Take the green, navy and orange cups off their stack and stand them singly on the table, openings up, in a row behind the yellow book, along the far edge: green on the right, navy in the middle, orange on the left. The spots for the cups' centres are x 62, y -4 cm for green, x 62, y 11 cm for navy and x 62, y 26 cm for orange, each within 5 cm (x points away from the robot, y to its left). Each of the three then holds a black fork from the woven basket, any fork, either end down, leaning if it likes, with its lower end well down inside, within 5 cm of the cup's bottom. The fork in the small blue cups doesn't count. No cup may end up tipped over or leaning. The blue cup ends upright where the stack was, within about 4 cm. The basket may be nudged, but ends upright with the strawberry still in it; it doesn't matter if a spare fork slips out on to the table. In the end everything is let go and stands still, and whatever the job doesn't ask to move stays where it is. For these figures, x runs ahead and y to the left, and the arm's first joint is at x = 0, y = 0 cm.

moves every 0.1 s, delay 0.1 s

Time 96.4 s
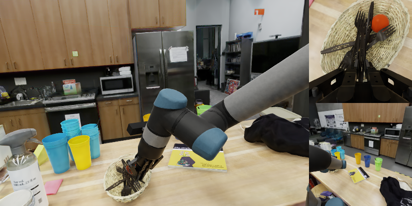C514 R481592373462591519576518563011

R500455500478500481490
R501449499475500478490
R501446499473500477490
R501448499473500477490
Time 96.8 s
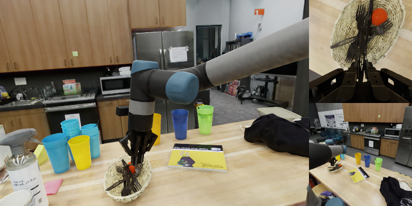C514 R481576372487599492580516558011

R500456500477500481490
R500464500481500484490
R500481500490500492490
R499491501496500497490
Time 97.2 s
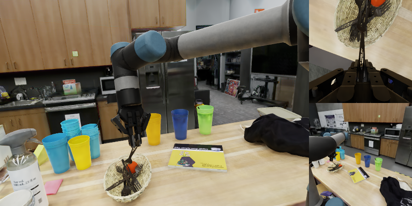C514 R482562371510593465583512554011

hold
hold
hold
R503496509499503500490
R507493518498507500490
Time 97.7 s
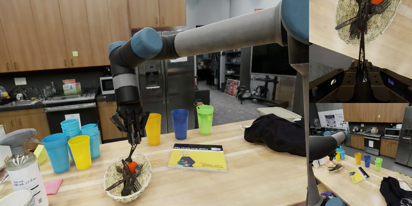C514 R482560372511592463584512553011

R514486534496514499490
R518482544494518499490
R523476556492523499490
R525475560491524499490
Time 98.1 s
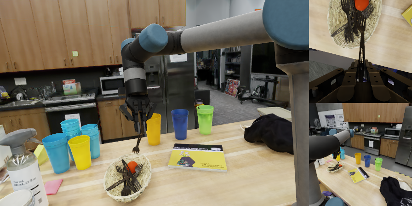C514 R487555384505590456592513537011

R526474563491526498490
R526475563491526498490
R526475564492526498490
R526475564492526499490
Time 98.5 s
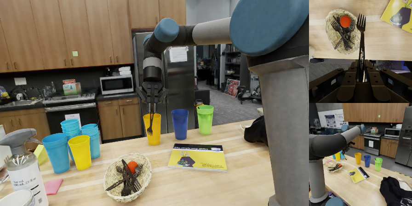C514 R497546407491584447599514505011

R526474564491526499490
R526474564491526499490
R526475564491526498490
R526476564491526498490
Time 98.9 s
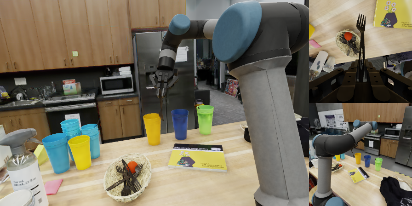C514 R506536430474579444595511471011

R526480564491525498490
R526484563491525499490
R526500559492523499490
R526512555493521499490
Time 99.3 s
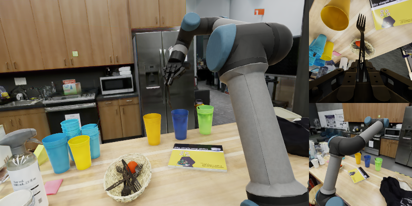C514 R516530453458573447581504442011

R519534536495513499490
R512548520498506499490
R507558507
R508557506
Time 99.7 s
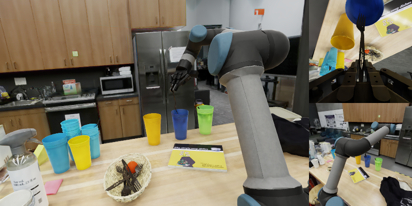C514 R522543466451571450571500430011

R508553504
R507551503
R506539502
R505531502
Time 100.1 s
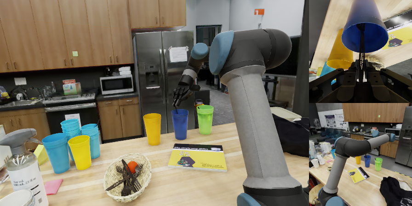C514 R524562468451571450571500430011

R505523502
R504522502
R503514501
R501507500
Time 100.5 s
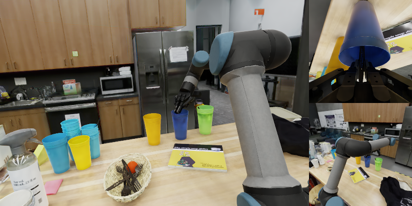C514 R526570469450571450571501430011

R501502499
R501502499
R501502499
R500502499
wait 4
R500501500499500500514
R500500500499500500509
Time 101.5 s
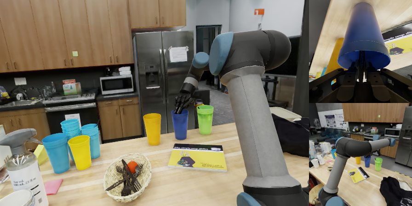C514 R526571468451571450571500430011

R500500500500500500509
R500499501
R502488503
R504478504
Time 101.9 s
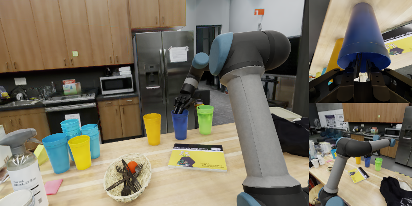C514 R526571468451571450571500430020

R501465497503500498500
R496460489505499497500
R481470467511498493500
R469486451514498490500
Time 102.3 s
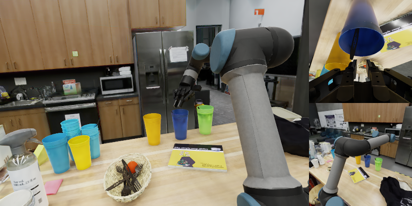C514 R526560466453574452572501430020

R460500437517498488500
R459500438516497488500
R459503437516497489500
R459504437516497488500
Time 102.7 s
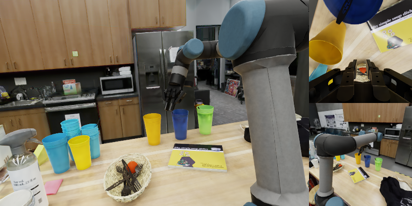C514 R512560445466588467574503433020

R459507437516498489500
R459507437516497489500
R460509437515497490500
R460509437515497490500
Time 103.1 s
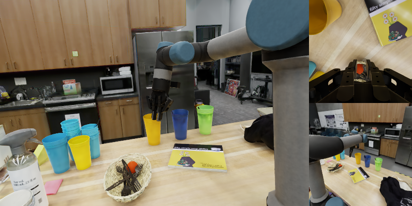C514 R497563423480597485577506437020

R460511438514498490500
R460512438514498490500
R461514438513498490500
R461516437513498491500
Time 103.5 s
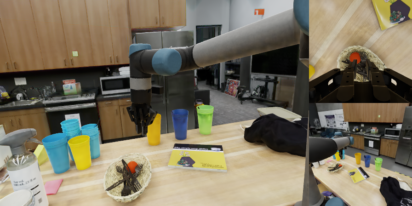C514 R482567400494600502580506440020

R461518438513498491500
R461520439512498491500
R463520443511498491500
R465519447510498492500
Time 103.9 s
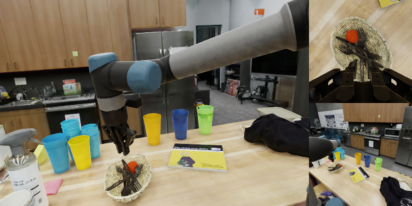C514 R468573378505598518582506443020

R472514459508498494500
R478510469506499496500
R489504484503500498500
R495501493
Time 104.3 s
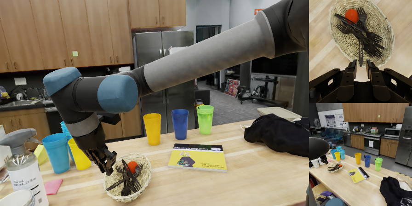C514 R459579363512595527584505446020

hold
R498499500
hold
hold
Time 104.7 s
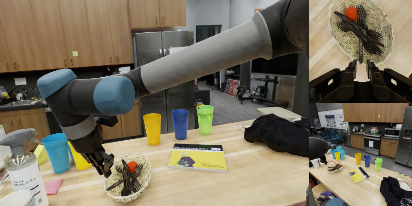C514 R458579362513595528584505445020

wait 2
R502507505
R505515510499499499500
R508524516498499498500
R509529518498499497500
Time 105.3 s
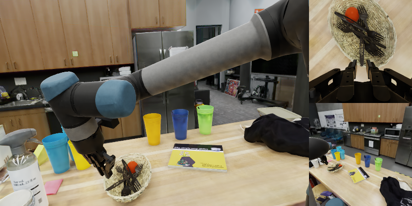C514 R459582365513595528584505446020

R509528515
R507524511
R506520506
R505518505
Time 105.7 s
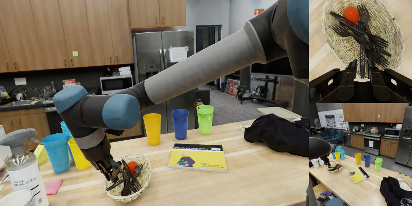C514 R461590370514595526584502446020

R504516504
R504515504
R503510502
R503506501
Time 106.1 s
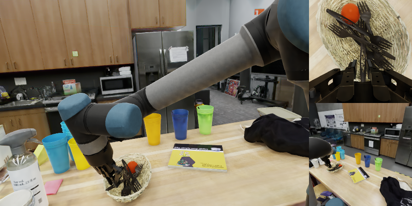C514 R462595371514595526584502446020

R502503500
R502502500
R502502500
R502502500
R501501500
R501501500
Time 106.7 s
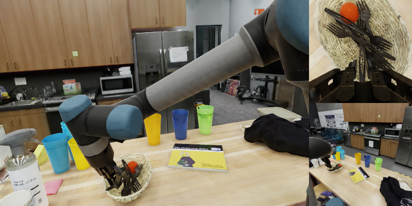C514 R462596371514595526584502446020

hold
R501500500499500499481
R500500501499500500481
R500499500500500500482
R499499500500500500488
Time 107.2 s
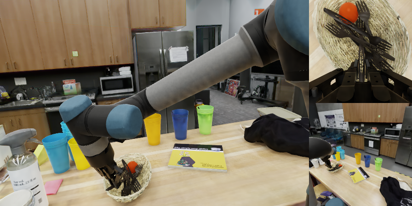C514 R462596371515595526584501446012

R501494501496500502488
R501490502492500505488
R497484495491500506490
R491482486493500505490
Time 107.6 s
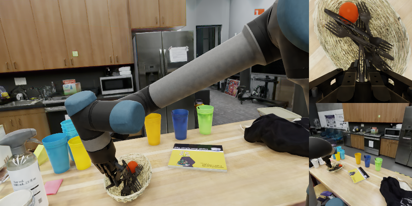C514 R463594371512597520584501446012

R485482476496500503490
R481482471
R479482468
R479482467
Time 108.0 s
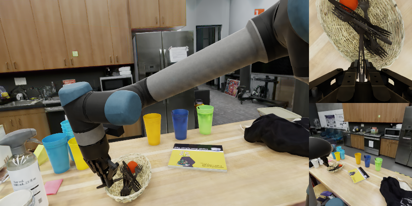C514 R458589363509598515584501446012

R484471475491500506490
R489460483482500512490
R494449493474500517490
R496447496473500518490
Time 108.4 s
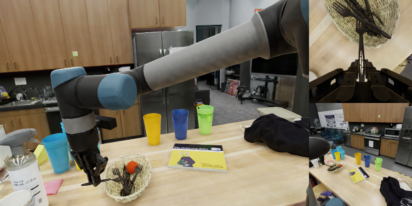C514 R453578355500600501584500446012

R498452498476500516490
R498460498481500513490
R499476499490500507490
R499487500496500504490
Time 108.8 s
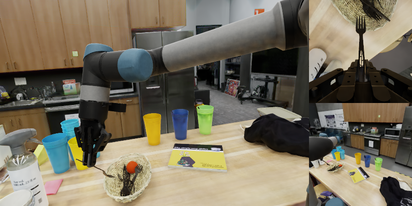C514 R452564354482595473584500446012

R500495500
R500496500
R500496500
R500497500
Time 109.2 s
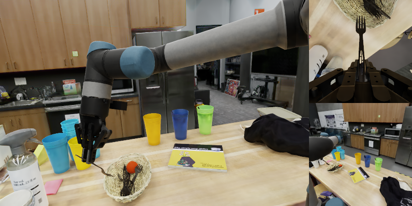C514 R452562354481594471584501446012

R500498500
hold
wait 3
R503496509
R506493518499501501490
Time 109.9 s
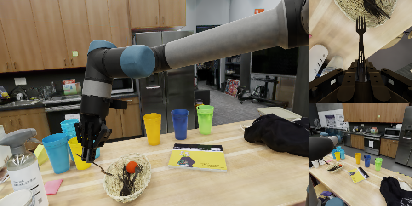C514 R452562354480594471584501446012

R512486535497502503490
R516482546495503504490
R521476559494503505490
R522474564493504505490
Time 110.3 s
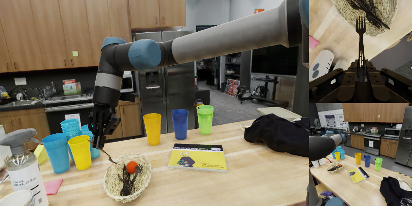C514 R456557367476592467583501444012

R523473567493504505490
R522474567493504505490
R522475567494504505490
R522475567494504506490
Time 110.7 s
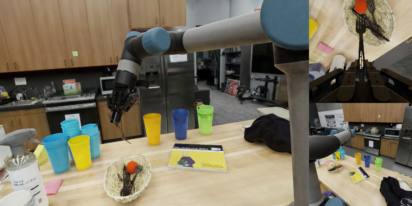C514 R465547391469587461580501439012

R522476567493504505490
R522476567493504505490
R522477567493504505490
R522477567493504505490
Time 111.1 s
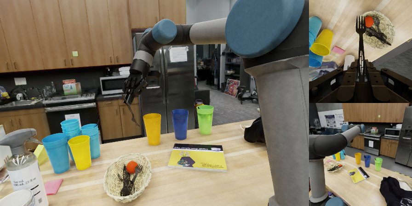C514 R473537415461581456576502435012

R522480568493503505490
R522483567493504505490
R522496564494503505490
R522507562494504504490
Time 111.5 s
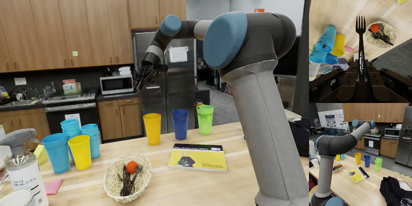C514 R482530439453574452573501432012

R517530545496502503490
R512547529497501502490
R507560512
R506560509
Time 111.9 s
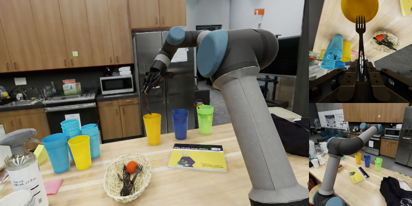C514 R488540454449570450571501430012

R505559507
R506556507
R505545505
R504537504
